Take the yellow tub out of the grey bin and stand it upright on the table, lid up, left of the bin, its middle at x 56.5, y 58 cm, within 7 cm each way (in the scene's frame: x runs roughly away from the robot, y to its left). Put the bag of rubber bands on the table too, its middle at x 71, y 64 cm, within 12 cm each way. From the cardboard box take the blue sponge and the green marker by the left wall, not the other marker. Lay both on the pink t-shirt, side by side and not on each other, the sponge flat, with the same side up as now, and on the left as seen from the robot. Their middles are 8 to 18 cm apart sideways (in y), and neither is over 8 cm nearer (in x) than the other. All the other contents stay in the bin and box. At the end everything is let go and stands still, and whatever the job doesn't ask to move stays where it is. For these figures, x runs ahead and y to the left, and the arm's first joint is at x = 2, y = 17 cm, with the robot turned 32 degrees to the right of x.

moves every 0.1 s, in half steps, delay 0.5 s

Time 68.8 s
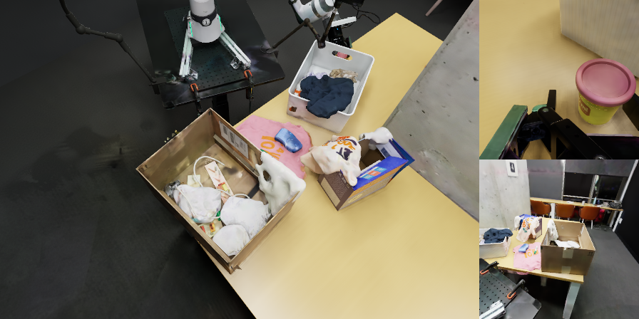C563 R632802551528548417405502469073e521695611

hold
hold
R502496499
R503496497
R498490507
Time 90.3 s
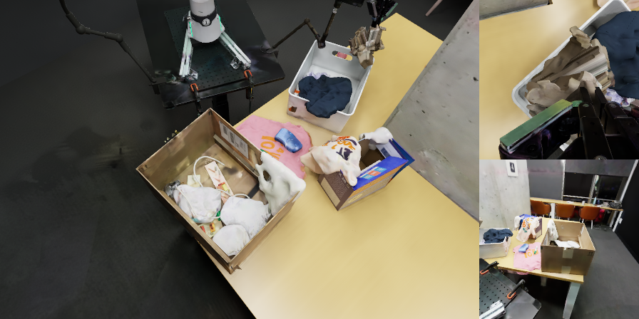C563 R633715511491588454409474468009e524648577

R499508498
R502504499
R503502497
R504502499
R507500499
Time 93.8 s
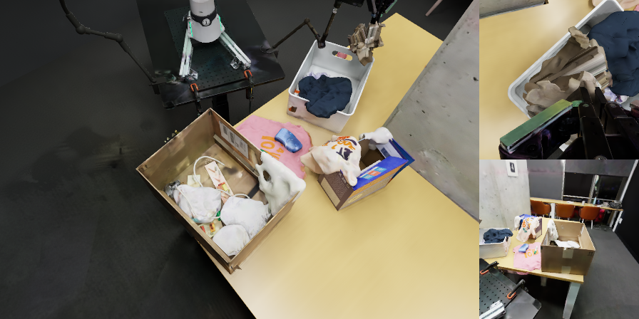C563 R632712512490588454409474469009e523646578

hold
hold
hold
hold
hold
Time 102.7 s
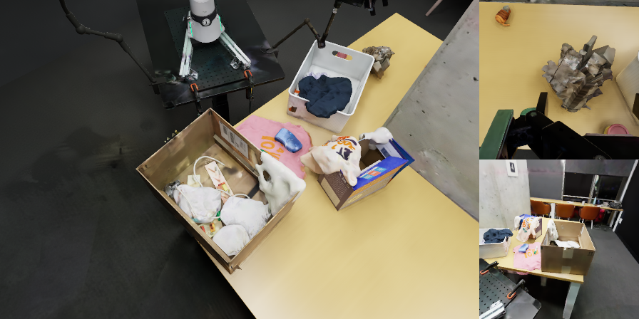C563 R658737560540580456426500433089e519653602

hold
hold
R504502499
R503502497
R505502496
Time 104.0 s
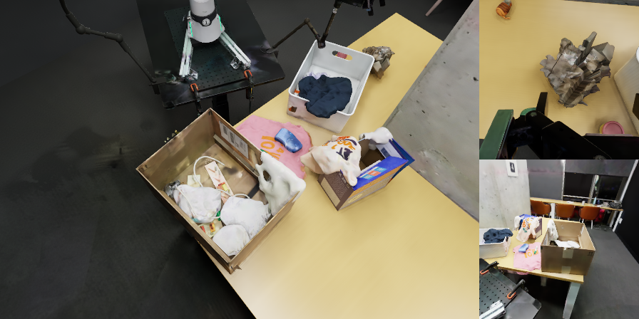C563 R656738561541581458428499430089e517651602

hold
hold
hold
hold
hold
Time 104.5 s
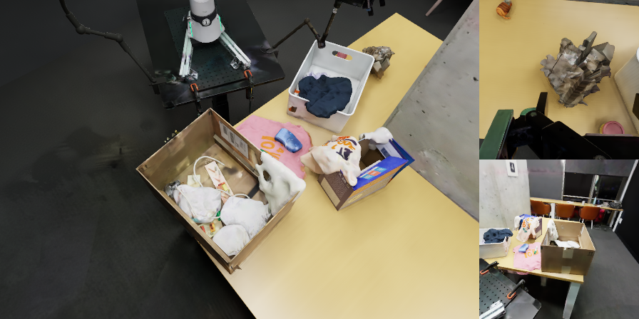C563 R656738561541581458429499430089e517651602

hold
hold
hold
hold
hold
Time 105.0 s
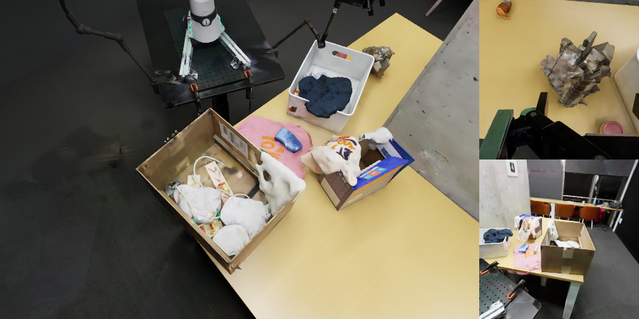C563 R656738561541581458429499430089e517651602

done
